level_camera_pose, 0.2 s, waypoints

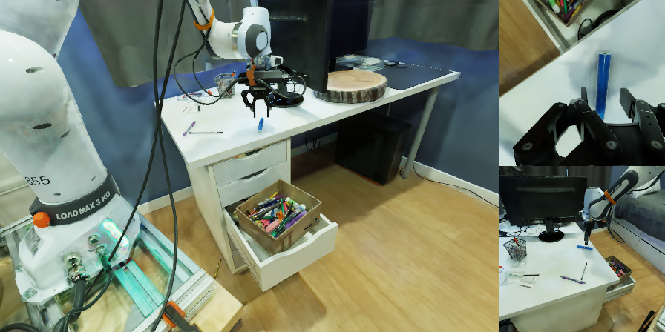R 13 370 882, -1 100 2, -99 -1 12, 48. Camera 432, -5 57 82, 100 9 0
R503593470499600502401499512048

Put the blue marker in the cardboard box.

R504593473499600500401499510047
